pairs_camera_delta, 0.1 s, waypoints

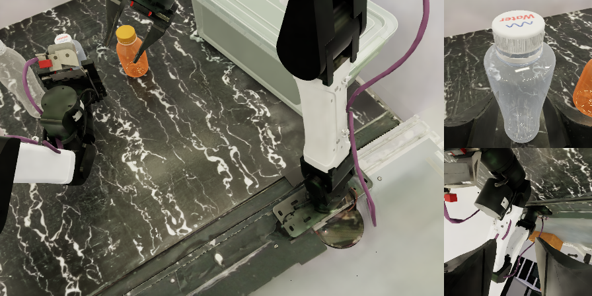R -153 -164 601, -50 62 60, 86 43 26, 45. L -302 -166 795, -23 -87 43, 97 -20 11, 46. Camera 705, 0 -47 -88

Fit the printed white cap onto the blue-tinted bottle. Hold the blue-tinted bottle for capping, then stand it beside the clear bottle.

R: position x=+0 y=+0 z=-1 rotation rx=+0.5 ry=+0.0 rz=+0.4 grip=+1 | L: position x=+3 y=-2 z=-2 rotation rx=+0.1 ry=-0.1 rz=+1.0 grip=-10
